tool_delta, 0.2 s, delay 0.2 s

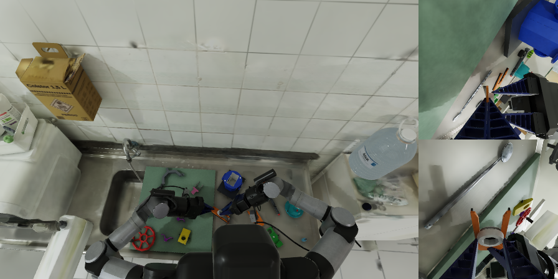R 47 1109 218, -72 63 -29, -32 -68 -66, 35. L -2 1113 233, 81 57 10, 44 -72 53, 3. Camera 1170, -1 88 48, 100 1 0

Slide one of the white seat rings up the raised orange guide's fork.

R498501500500500500515 L499500501500500500497
